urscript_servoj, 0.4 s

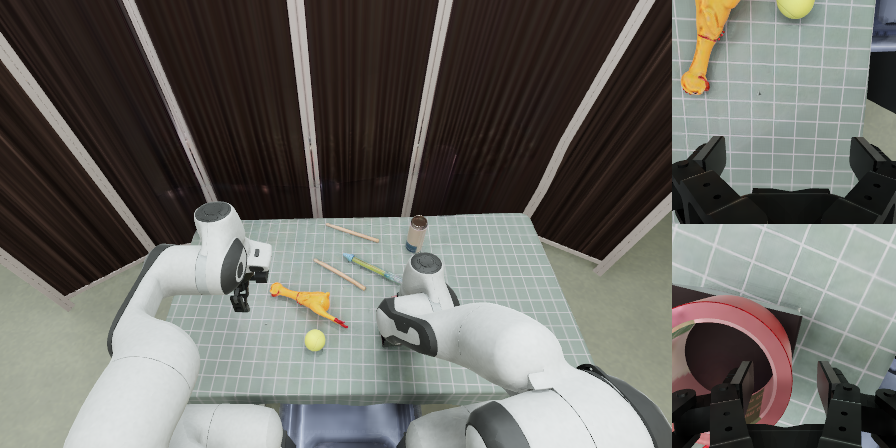R joints 11 -23 0 -168 0 145 35, 318 -189 147, -1 0 -100, -94 -35 1, 44. L joints 0 -40 0 -153 0 112 45, 331 251 313, -1 1 -100, -100 -1 1, 85. Camera -116 -9 1147, 63 3 -77, 1 -100 -3
servoj([0.1855, -0.4085, 0.0080, -2.9393, 0.0076, 2.5251, 0.6113]) # right
rq_move(122) # right
servoj([0.0085, -0.6972, -0.0063, -2.6726, 0.0041, 1.9625, 0.7789]) # left
rq_move(0) # left

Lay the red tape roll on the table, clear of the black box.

servoj([0.1858, -0.3414, 0.0055, -2.9519, 0.0128, 2.6116, 0.6049]) # right
rq_move(242) # right
